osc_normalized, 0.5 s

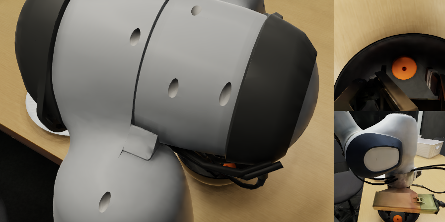R 337 -224 25, -7 -4 -100, -51 86 0, 61. Camera -187 2 856, 63 -13 -77, -20 -98 0

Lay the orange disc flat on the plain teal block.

[0.001, 0.002, -0.001, 0.000, 0.000, 0.000, -0.38]
